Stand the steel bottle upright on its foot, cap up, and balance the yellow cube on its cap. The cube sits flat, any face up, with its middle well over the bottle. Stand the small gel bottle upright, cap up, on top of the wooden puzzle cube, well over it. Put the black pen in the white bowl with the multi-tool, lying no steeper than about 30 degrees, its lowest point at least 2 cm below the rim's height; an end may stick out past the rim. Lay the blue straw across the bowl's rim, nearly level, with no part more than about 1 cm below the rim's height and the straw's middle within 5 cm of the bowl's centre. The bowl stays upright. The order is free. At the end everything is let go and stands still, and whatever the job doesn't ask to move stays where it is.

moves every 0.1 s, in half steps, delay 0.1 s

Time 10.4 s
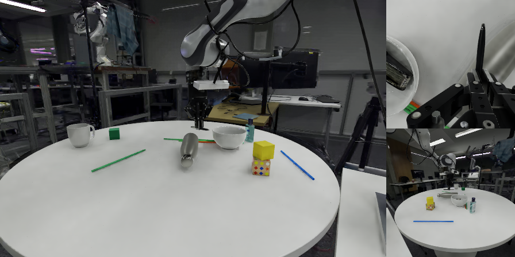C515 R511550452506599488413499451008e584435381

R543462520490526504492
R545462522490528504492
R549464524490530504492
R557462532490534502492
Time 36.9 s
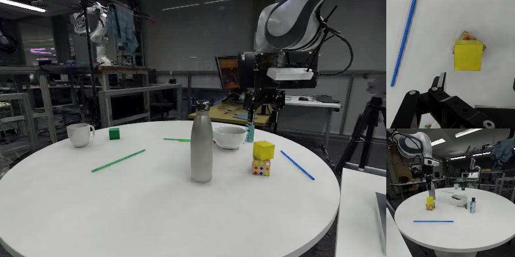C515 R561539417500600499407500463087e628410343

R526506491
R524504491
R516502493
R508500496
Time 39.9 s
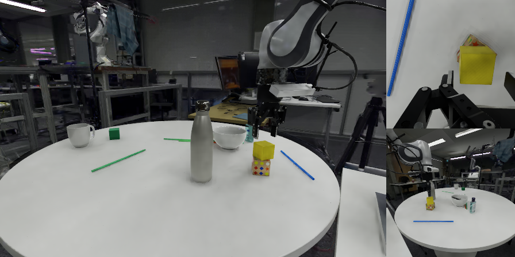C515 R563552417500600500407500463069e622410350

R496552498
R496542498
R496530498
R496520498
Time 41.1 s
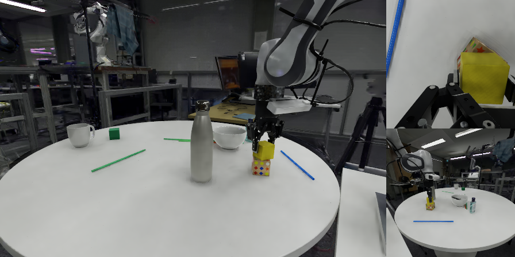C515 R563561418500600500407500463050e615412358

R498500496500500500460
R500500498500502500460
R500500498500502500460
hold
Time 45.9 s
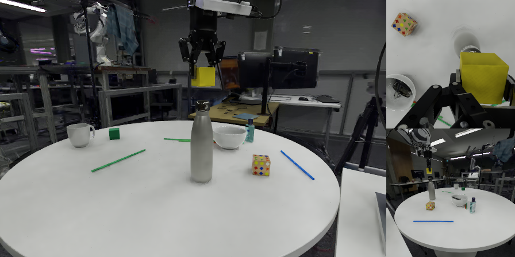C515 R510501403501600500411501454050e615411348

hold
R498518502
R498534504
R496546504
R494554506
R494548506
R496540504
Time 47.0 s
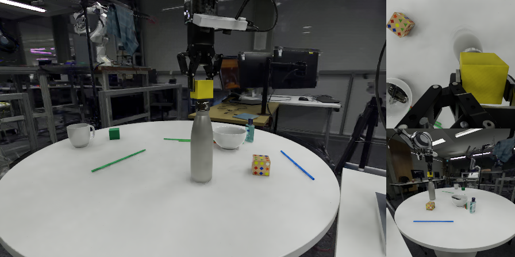C515 R509510403502600499411501454050e612412351

R500514502
R500514502
R500512502502500504526
R500510500502500504526
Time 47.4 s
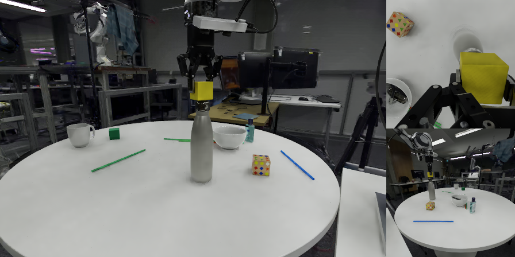C515 R509511404502600499411501454050e611412351

R500508500502500504526
R500508500502500504519
R502508500502500504510
R504506498
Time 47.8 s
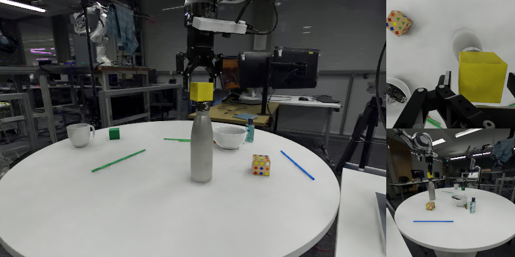C515 R508512404501600500411501454076e611412351

R504502498
R504498498
R504494498
R504494498
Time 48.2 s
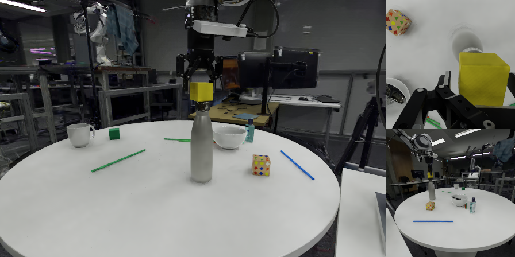C515 R509513404500600500411500454076e612412351

R504494498
hold
R500474500
R500450500
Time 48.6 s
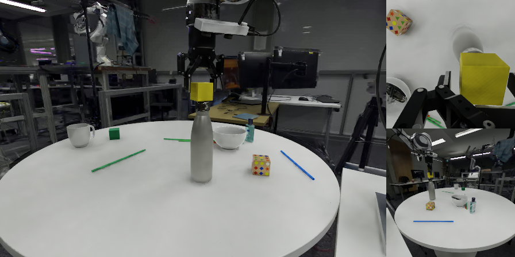C515 R509511404500600501411500454076e613412350

R509412514
R521382527
R534410550
R543452566
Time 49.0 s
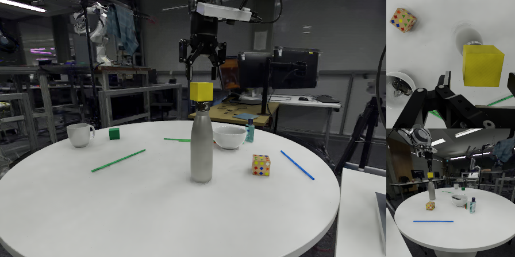C515 R511499407499600502411500455076e616411348

R549494574494496498500
R536514556494496496500
R534526554494496496500
R534534554494496496500
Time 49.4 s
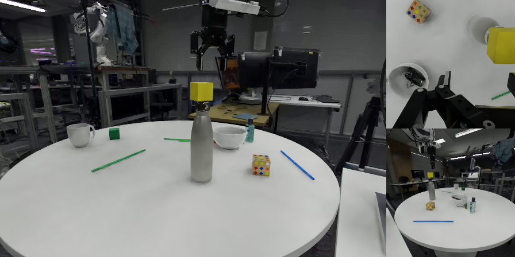C515 R518497417499600502411500455076e618411348

R537540566494496498500
R528536557496496498500
R527538563
R529538565
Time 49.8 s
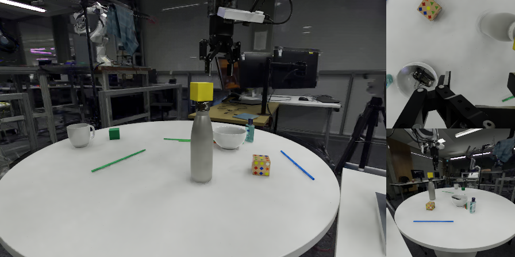C515 R525501425500600501411501454076e618411350

R535542574
R527534563
R529536565498494500500
R529538567500494500500
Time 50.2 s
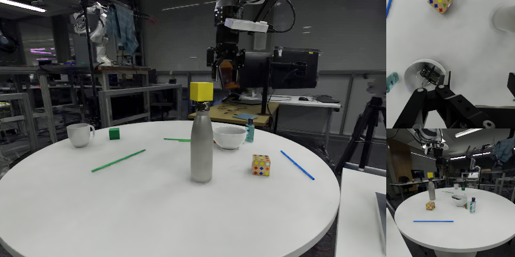C515 R532506435500600500411500454076e617411354

R535542576
R527536563
R529538567
R529538569
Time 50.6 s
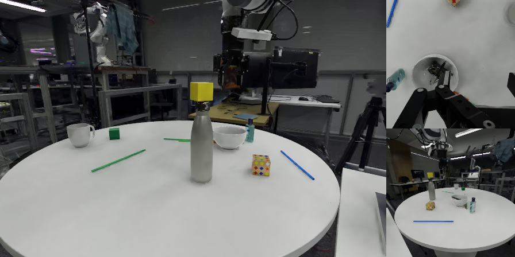C515 R538510443500600501412500453076e616412357

R535542580
R527536567
R527536571498494498500
R527536575498494500500
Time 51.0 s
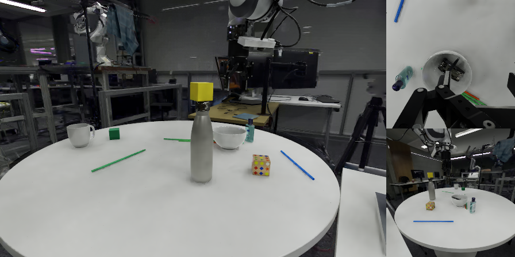C515 R544514451500600501412500453076e615413360

R530538585
R521534575
R521536577
R521538579
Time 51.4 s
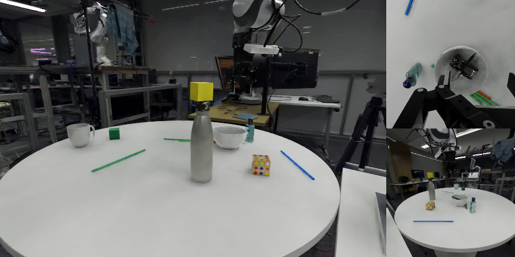C515 R551518460500600501412501452076e614414364

R526540585
R519534573
R521536577
R521538579498496500500
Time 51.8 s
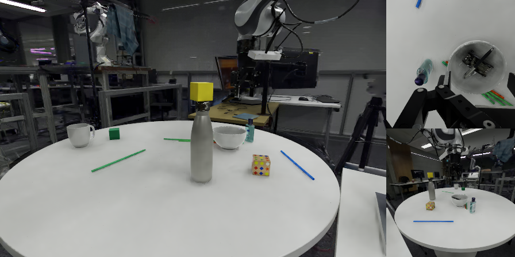C515 R558523470500600501412501452076e612417371

R526542587
R519538575
R521542579
R523544581
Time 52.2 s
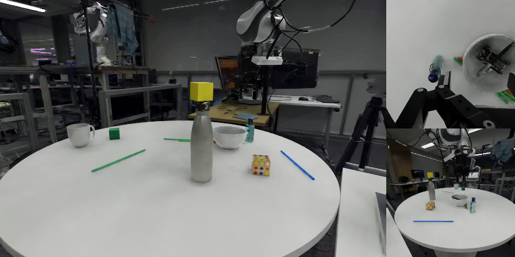C515 R564527479501600501413501452076e611419377

R526546589498496502500
R519542577
R517542573
R511540565
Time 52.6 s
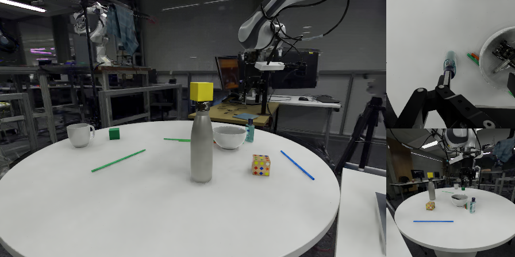C515 R570532488501600501413501451076e609423383

R507538560
R506536556
R500530546
R498528540
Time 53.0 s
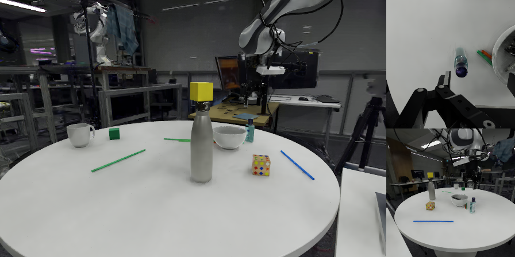C515 R573535493501600500413501451076e609426387

R496524536
R497524534
R497522534
R495524532
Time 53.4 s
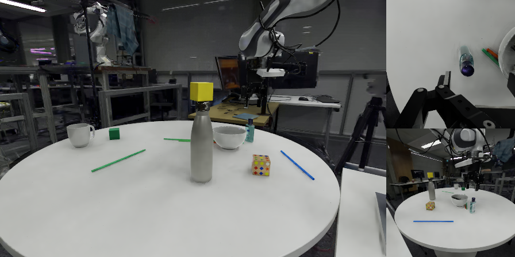C515 R574537495501600500413501451076e608427389

R495524532
R493524528
R493522528
R493518524
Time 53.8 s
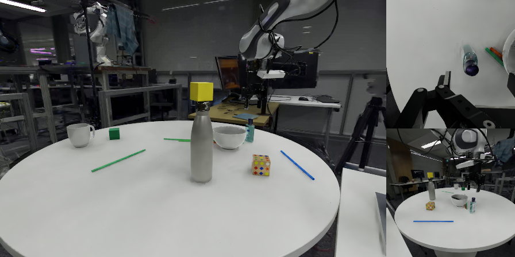C515 R575539497501600500413501451076e608429391

R491514522
R491512520
R489512520
R489512518
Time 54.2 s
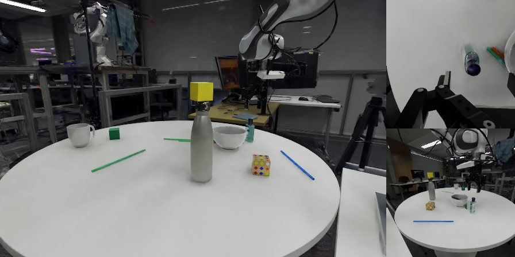C515 R575540498501600500413501451076e608429392

R491512516
R493510512
R496506506
hold
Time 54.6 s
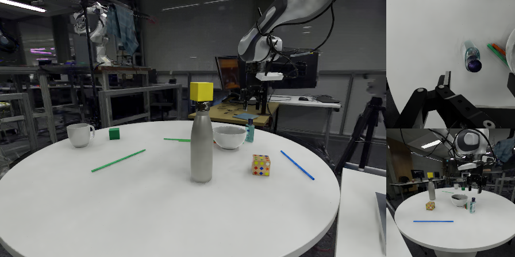C515 R574542500500600500413500450076e607431393

R500496498
R500494496
R502494494
R502496492
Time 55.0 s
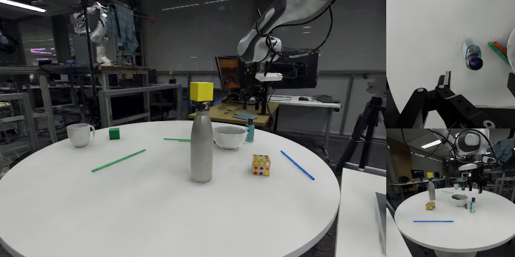C515 R574542501500600501413500450076e607432394

R502498492
R500498492
R500496492
R500496494
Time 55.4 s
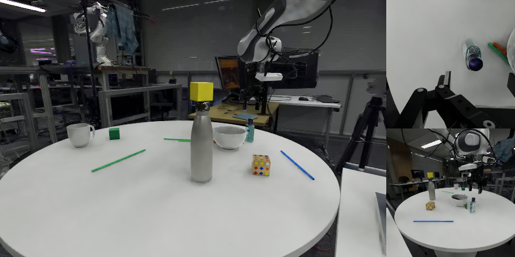C515 R574542501500600500413500450076e607432394

R500496496
R500496496
R502496496
R502498496
hold
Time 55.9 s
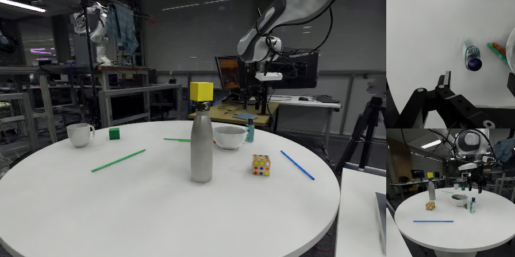C515 R574541500500600500413500450076e607431394

R500502496
R500502496
hold
hold
hold
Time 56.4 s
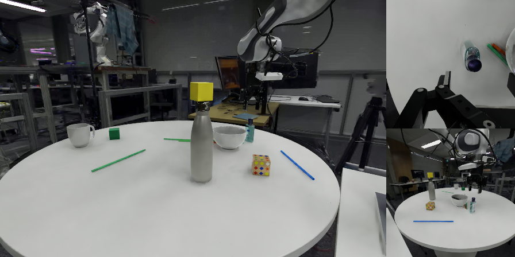C515 R574541500500600500413500450076e607431393

hold
hold
R500522502500500500480
R498546504500500500480
R498574506502500500483
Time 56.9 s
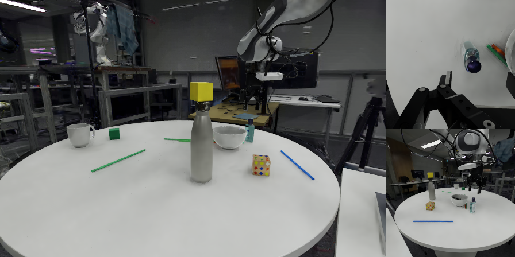C515 R574542499500600499413500450068e607431394

R495596512502502500493
R495590514
R493586516
R491580518
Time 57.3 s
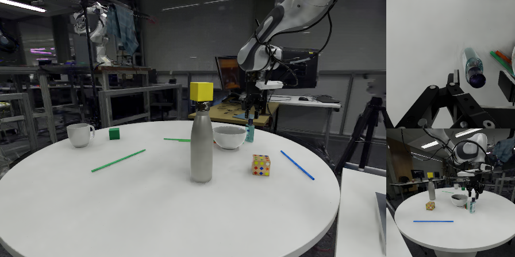C515 R575553498501600499413500451056e605434396

R491566518
R491556518
R491542518
R489532518
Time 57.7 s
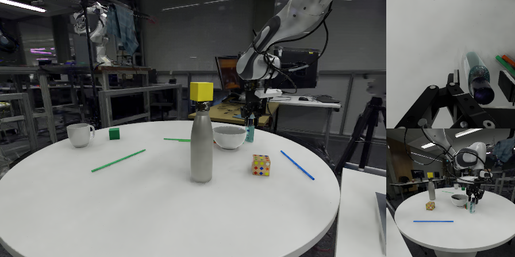C515 R575560498501600499413500451056e604437399

R489524518
R489522518
R491518518
R491518518
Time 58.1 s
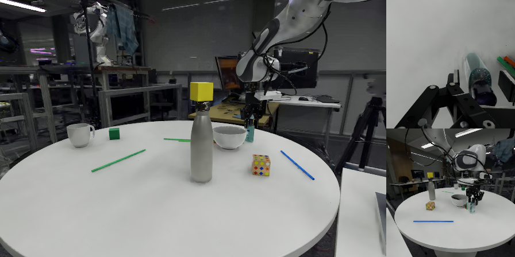C515 R575562498501600499413500451056e603438399

R491516518504500502460
R491516518504500502460
R491516516502500502460
R493514514502500502460
